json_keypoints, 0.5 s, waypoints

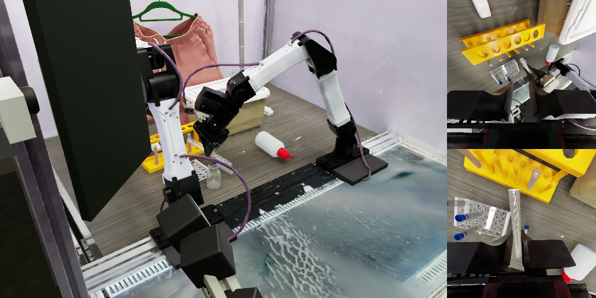R 222 98 71, 53 23 -82, 41 -91 1, 18. L 324 198 192, -2 -52 -85, -6 -85 52, 37. Camera -684 659 723, 71 -48 -52, -57 -82 0
{"right": {"points": [157.7, 70.3, 168.8, 213.8, 115.0, 70.8, 229.2, 80.6, 71.2]}, "left": {"points": [325.8, 260.7, 294.0, 322.0, 173.8, 206.5, 325.3, 222.3, 176.8]}}

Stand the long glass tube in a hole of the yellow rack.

{"right": {"points": [141.2, 54.8, 195.0, 227.2, 109.6, 130.5, 238.4, 88.4, 131.9]}, "left": {"points": [302.5, 221.9, 304.4, 297.3, 135.4, 216.5, 299.2, 184.5, 186.9]}}
